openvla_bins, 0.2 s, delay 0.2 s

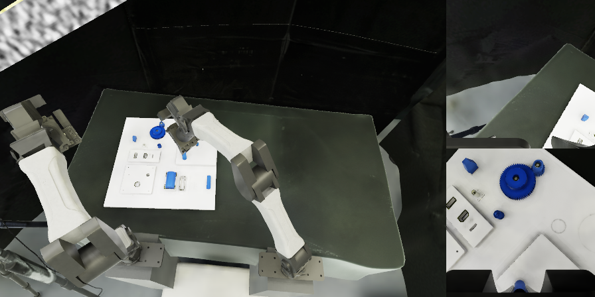R -144 12 968, -41 27 87, 72 -49 49, 13. L -470 -5 762, -46 -17 87, 80 -51 32, 72. Camera 899, 3 -51 -86

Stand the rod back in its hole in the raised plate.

129 129 127 137 127 129 0 128 128 128 128 128 128 255
